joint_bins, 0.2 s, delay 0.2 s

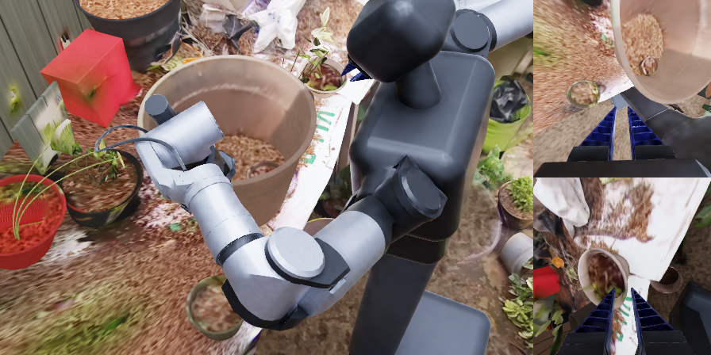R joints 57 -68 -28 -131 -57 31 6, 249 -443 83, 59 -5 -81, -80 -21 -57, 30. L joints 50 121 78 -109 133 83 67, 303 226 330, 2 -34 -94, -24 -92 32, 23. Camera -43 785 1269, 24 -55 -80, -92 -40 -1

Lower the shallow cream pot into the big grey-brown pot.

124 127 132 130 129 128 129 72 128 128 128 128 128 128 128 56
